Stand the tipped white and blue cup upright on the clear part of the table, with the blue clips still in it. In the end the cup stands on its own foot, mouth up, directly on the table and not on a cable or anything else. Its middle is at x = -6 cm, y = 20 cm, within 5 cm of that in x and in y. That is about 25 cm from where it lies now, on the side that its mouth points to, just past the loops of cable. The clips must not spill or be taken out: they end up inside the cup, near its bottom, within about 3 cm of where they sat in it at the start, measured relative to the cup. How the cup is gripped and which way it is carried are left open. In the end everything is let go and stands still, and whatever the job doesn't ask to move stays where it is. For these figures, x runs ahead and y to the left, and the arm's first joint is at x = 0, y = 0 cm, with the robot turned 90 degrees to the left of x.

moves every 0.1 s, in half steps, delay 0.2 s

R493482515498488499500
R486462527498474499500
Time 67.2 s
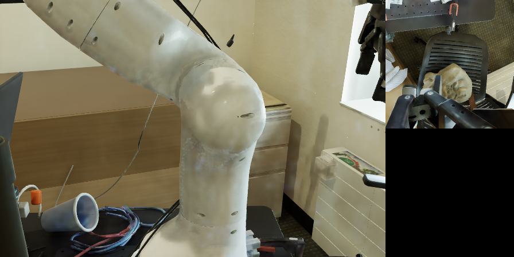C522 R575547405492597521506479598088e461480383

R471436551494454498500
R462416567493440497500
R453410578491430495500
R448412581492426494500
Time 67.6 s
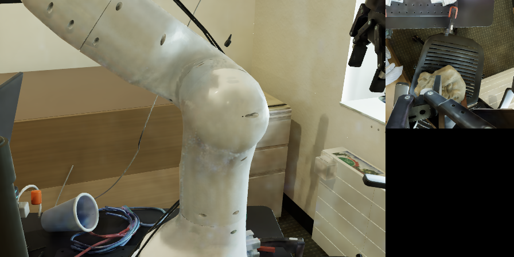C522 R573543410490598520493480598088e461480381

R443422580492424494500
R440430580492424494500
R434442578494424495500
R432450578494424495500
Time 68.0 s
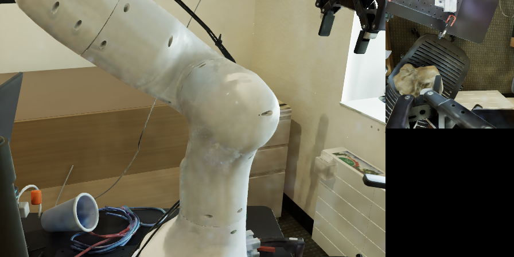C522 R566532422488599512458484589088e463480374

R427460578497424495500
R423466579497426495500
R416476579498426496500
R411482575499424494500
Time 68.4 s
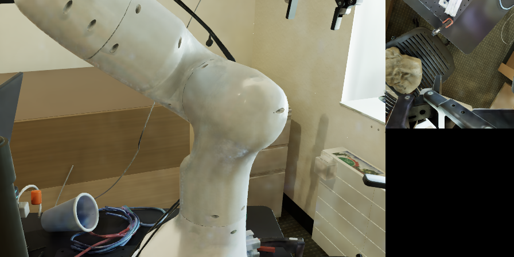C522 R556525434489599504428489568088e465480367

R405492573499424494500
R401498569499424494500
R395506564501424493500
R393512560503424493500
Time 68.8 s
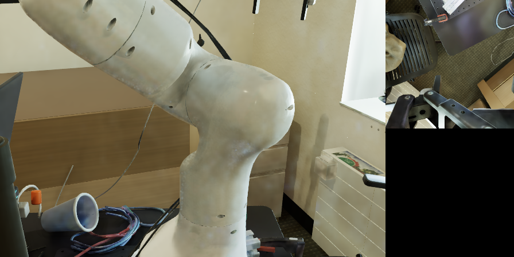C522 R543524445492600500407492536088e468480361

R388520556505424491500
R388528553508426491500
R393536547509430492500
R401540541511436493500
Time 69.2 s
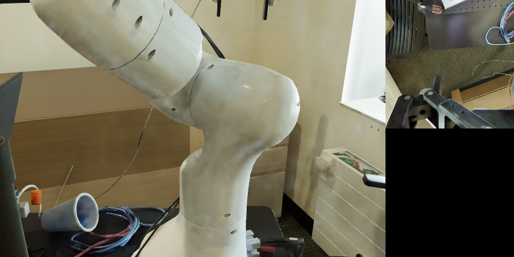C522 R526526454495600496400495499088e472481355

R422536530509450495500
R443530523508462496500
R470518515507476498500
R487510510507486498500
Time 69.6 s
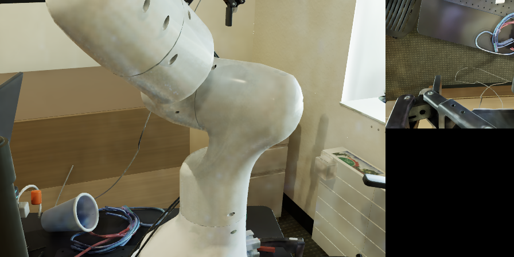C522 R511531459499600497405498469088e475482350

R498506509507492498500
R498504509506496499500
R499504507506498499500
R499504507506498499500
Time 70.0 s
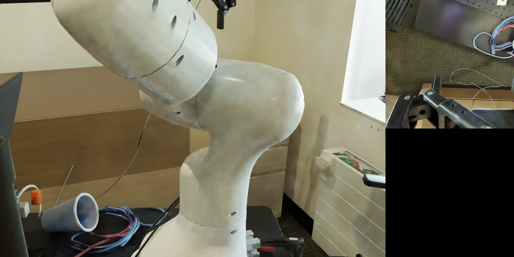C522 R508532460500600497408499462088e476482349

R499504507506498499500
R500502503
hold
hold
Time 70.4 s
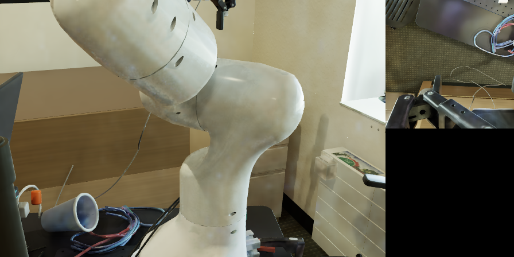C522 R508532461500600499408499461088e475483348

hold
hold
hold
hold
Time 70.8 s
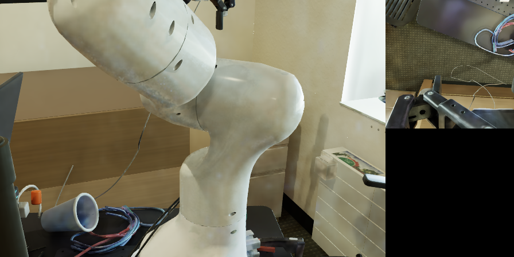C522 R507533461500600500408500461088e475484347

R502502504e502496504
R497508510500498500500e514492501
R491518521502492501500e534482496
R481534531503486503500e558472495
R466550542503480503500e587460493
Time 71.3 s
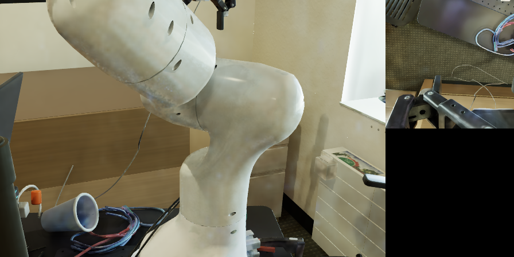C522 R508533461500600501408501461088e475483347

R451566548503476505500e612450498
R436580551502472504500e633442507
R421596550502470504500e647436521
R402610545500468503500e654434542
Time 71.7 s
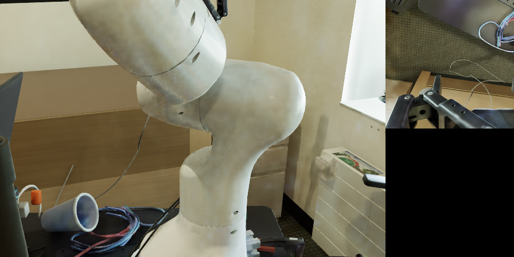C522 R504539468500600505412502452088e482480347

R381624535500464503500e650434562
R364636522500462503500e640438585
R351646503499458502500e622442604
R341652480500456500500e601448620
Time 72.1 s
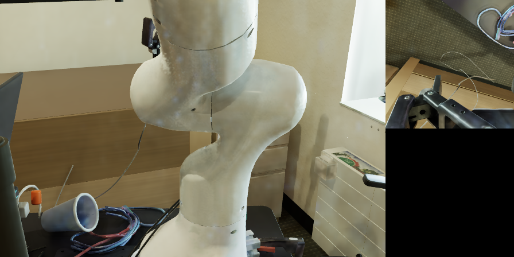C522 R490554475497600509422503437088e500473350

R340656456498456499500e578454630
R341654433498454499500e553462635
R348650411498454499500e529468633
R362642394500456500500e507476629
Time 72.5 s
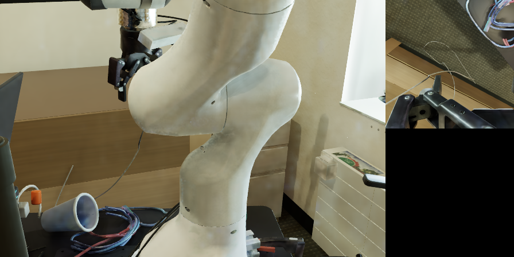C522 R468575473494599511439505421088e514466363

R379634382500458500500e487482618
R400622376500460500500e471488605
R419608378498462499500e460492591
R436594385498466499500e454496576
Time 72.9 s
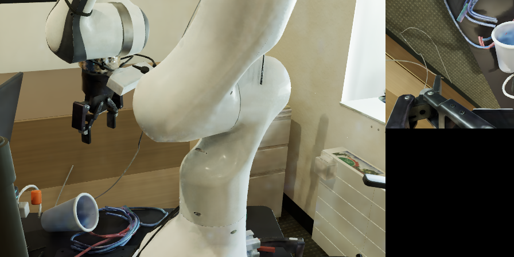C522 R448594458490599511458506409088e516463378

R454578398498472499500e455498562
R467562417498478499500e460500547
R479544440498486499500e470500535
R490530461498492496500e478502524
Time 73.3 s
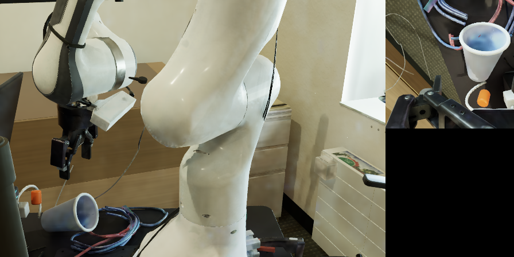C522 R438606443487599509474506403088e512462388

R494520475
R497514482
R497512485
R496510486
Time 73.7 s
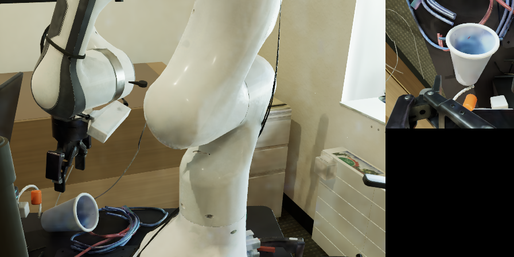C522 R437609439487599509479506402088e509462390

R496510486
R496510486
R498508490
R498506496
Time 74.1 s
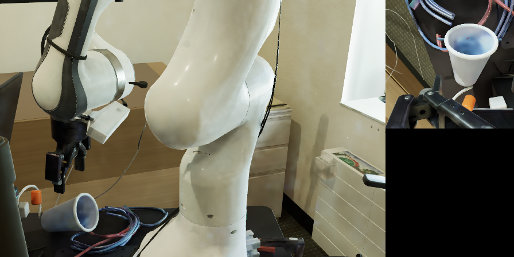C522 R437610438487599509479506402088e509462391

hold
R497498503
R496498505
R497498503
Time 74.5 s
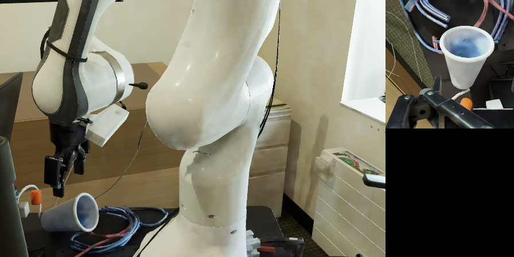C522 R437611437488599508479505402088e508462392

hold
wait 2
R501534506
R501568511
R500598513
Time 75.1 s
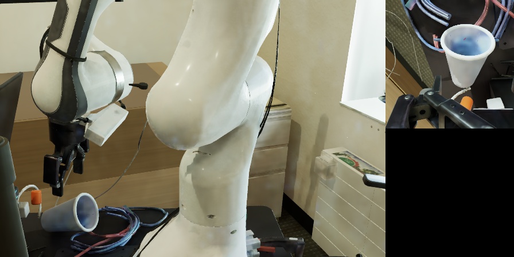C522 R436611437488599508479505402088e507462393

R499618514
R496612515
R492598514
R487574510
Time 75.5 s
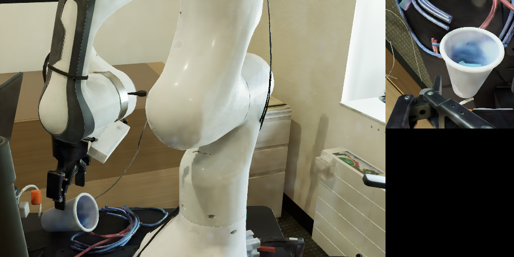C522 R436621438487599509480506402088e495465400

R486552504
R489530504
R493514502
R496504502
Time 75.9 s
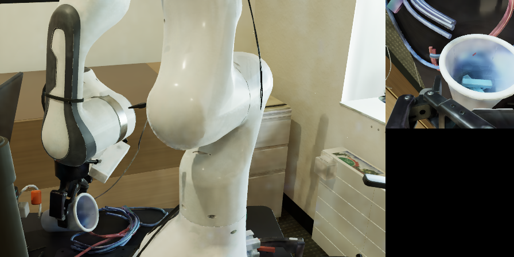C522 R435632439488599508480505402088e482470409

hold
R498498499502500501460
R498498499502500501460
R500500497502500501460
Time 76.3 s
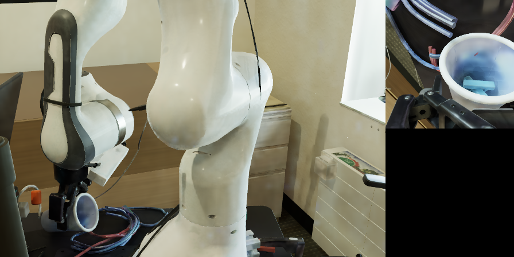C522 R435634440488599508479505402087e480472411

R503500497500500500460
R504500498500500500460
R504500498500500500460
R504500498500500500460
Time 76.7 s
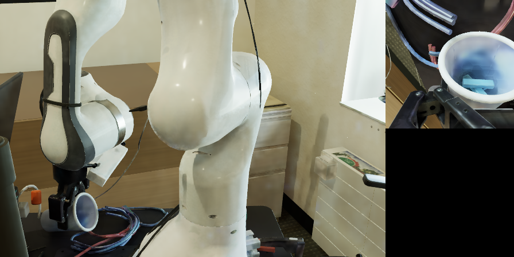C522 R434633440488599508480506402073e479472410

R504500498
hold
hold
hold
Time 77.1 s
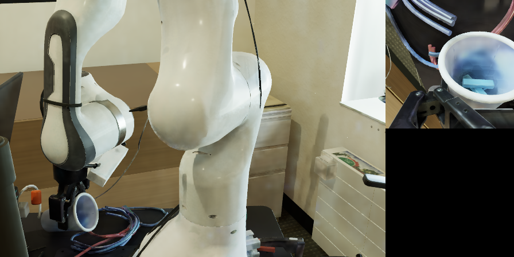C522 R434633440488599509480506402073e480472410

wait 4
R494468501500500503490
R486438504501500506490
R502386504501502506490
R522344505501504506490
R563338505496514486490
R595346497491524470490
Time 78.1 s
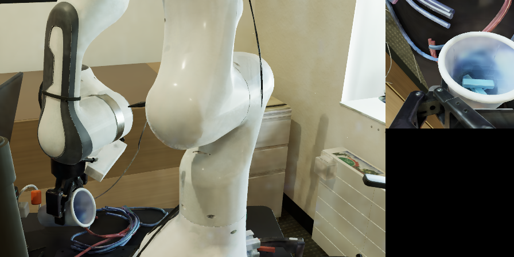C522 R433628440486599508478505403073e486469407

R620376494487532456490
R628404500486538447490
R632432501481538444490
R629452506477540443490
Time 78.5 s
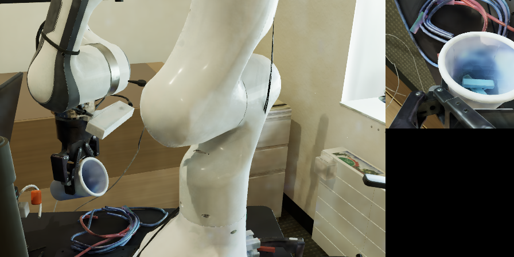C522 R445610439501600501468501405073e508462390

R627468508472538442490
R625480511470536442490
R622494511465532441490
R618508513460530442490
